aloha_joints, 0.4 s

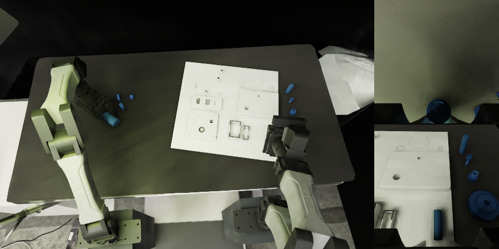R joints -19 57 18 -4 -5 -5, 244 -321 30, 72 -15 -67, -20 -98 0, 36. L joints 9 141 120 -81 9 -38, 399 257 24, -16 -18 -97, 73 -68 0, 30. Camera -20 -8 877, 40 -2 -92, -9 -100 -1
[0.150, 2.459, 2.101, -1.406, 0.154, -0.658, 0.41, -0.323, 0.994, 0.317, -0.067, -0.088, -0.087, 0.48]

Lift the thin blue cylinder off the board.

[0.150, 2.459, 2.101, -1.406, 0.154, -0.658, 0.00, -0.319, 1.106, 0.320, 0.049, -0.085, -0.084, 0.48]
